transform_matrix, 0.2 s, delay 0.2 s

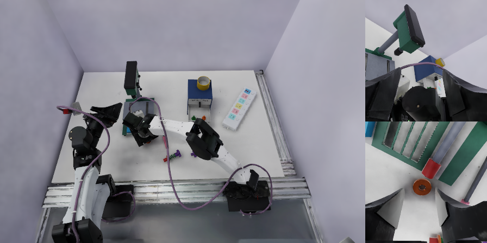R 262 159 21, 36 21 -91, 50 -86 0, 55. L 289 256 277, 96 -25 11, -24 -60 77, 76. Camera -184 -2 954, 51 -2 -86, -3 -100 1
right matrix: 0.786 0.503 0.360 0.262 0.459 -0.864 0.206 0.159 0.415 0.003 -0.910 0.021; gripper: 0.055
left matrix: 0.127 -0.239 0.963 0.289 0.762 -0.598 -0.249 0.256 0.635 0.765 0.106 0.277; gripper: 0.076

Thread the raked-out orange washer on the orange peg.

right matrix: 0.785 0.499 0.367 0.267 0.452 -0.867 0.211 0.161 0.423 0.000 -0.906 0.019; gripper: 0.054
left matrix: 0.126 -0.240 0.962 0.289 0.762 -0.598 -0.249 0.256 0.635 0.765 0.108 0.277
